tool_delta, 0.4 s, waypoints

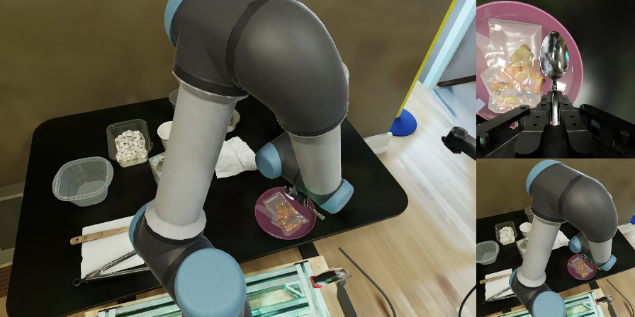R 198 808 545, 10 99 -12, 76 0 65, 6. Camera 866, 0 75 66, 100 0 0

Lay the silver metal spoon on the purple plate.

R503500523500500500495
